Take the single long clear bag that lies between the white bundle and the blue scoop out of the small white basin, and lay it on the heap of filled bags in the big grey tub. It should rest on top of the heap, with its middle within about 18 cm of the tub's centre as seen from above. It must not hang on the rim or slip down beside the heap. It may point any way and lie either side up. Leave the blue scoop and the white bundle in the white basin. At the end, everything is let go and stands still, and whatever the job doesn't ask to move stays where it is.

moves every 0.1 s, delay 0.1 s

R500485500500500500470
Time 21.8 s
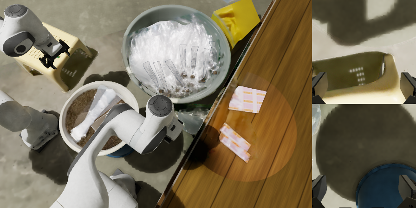C571 R505709291500600499441499420085e436625196 L382711380499600500440500420085e313625284

R500469500500500500470
R499455499500493500473
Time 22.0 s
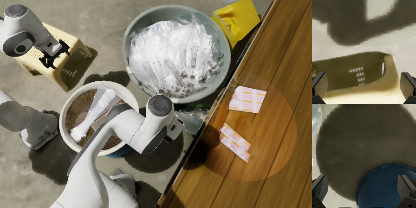C571 R505708292500600499441499420075e435625196 L382711380499600500440500420085e313625284

R498447498500485500488
R496445497500478500500
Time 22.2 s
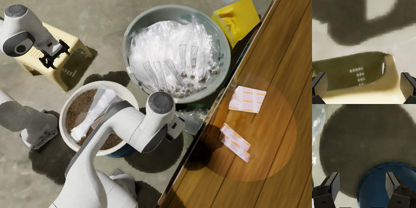C571 R505701292500600500443500418055e435625196 L382711380499600500440500420085e313625284

R494446497499475501500
R489449498499473501500
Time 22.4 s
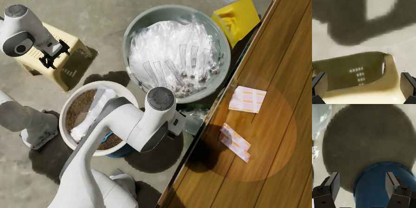C571 R505693293500600500452500412055e435625195 L382711380499600500440500420085e313625284

R487451498498472500500
R481455500498472500500
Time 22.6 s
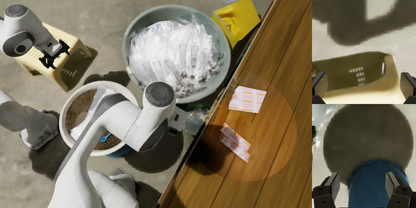C571 R503685293499600501464501407055e436626194 L382711380499600500440500420085e313625284

R476457501498472499500
R469464503498472499500
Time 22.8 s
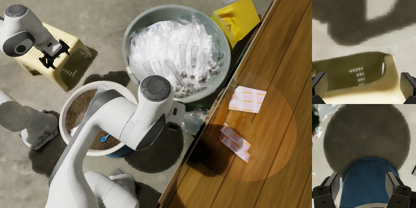C571 R500678294499600501478501403055e438626193 L382711380499600500440500420085e313625284

R464469504499472499500
R458477505499472499500
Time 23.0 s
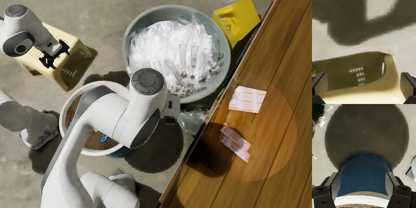C571 R496672295499600501491501400055e440626191 L382711380499600500440500420085e313625284

R454483506499472499500
R450490506498472500500
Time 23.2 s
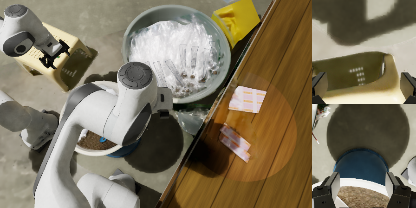C571 R490669297500600501505501400055e441626190 L382711380499600500440500420085e313625284

R448495507499472501500
R447498508499471501500
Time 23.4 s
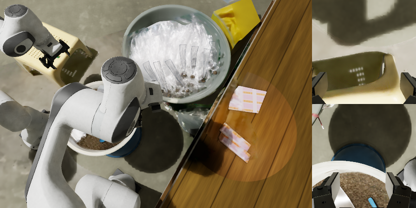C571 R483667299501600501519500402055e443627189 L382711380499600500440500420085e313625284

R448499508499471502500
R449499506499473502500
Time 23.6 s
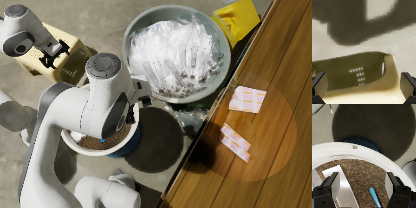C571 R476667301502600501533500406055e444627188 L382711380499600500440500420085e313625284

R451499506499474502500
R457499505499477502500
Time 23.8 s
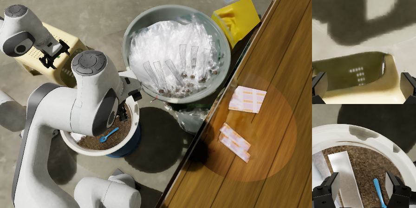C571 R469667302501600501546500411055e446627188 L382711380499600500440500420085e313625284

R461499505499479502500
R468499505499483502500
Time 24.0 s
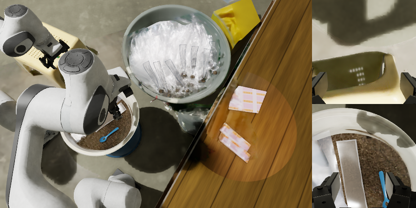C571 R462667303501600501556500417055e447627187 L382711380499600500440500420085e313625284

R473500505499485502500
R480500505499489502500
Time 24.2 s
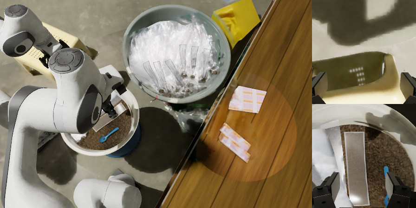C571 R458667304501600501562500422055e448627187 L382711380499600500440500420085e313625284

R484501505499491502500
R489501505499494502500
